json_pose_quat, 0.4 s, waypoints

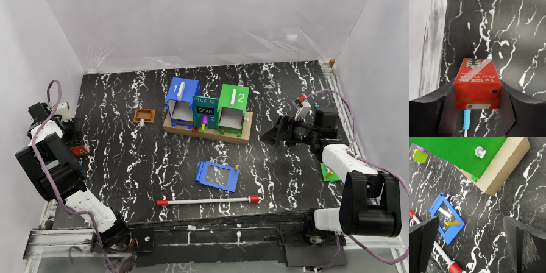R 312 -199 131, 59 69 -42, 41 -70 -58, 89. L 342 513 64, 49 11 -86, 26 -97 2, 42. Camera -184 18 967, 51 1 -86, -2 -100 -3
{"right": {"position": [0.312, -0.199, 0.131], "rotation": [0.380, -0.839, -0.073, -0.382], "gripper": 0.089}, "left": {"position": [0.342, 0.513, 0.064], "rotation": [0.023, -0.956, -0.130, -0.261], "gripper": 0.042}}

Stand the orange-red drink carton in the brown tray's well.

{"left": {"position": [0.358, 0.490, 0.098], "rotation": [0.020, -0.958, -0.111, -0.262], "gripper": 0.032}}
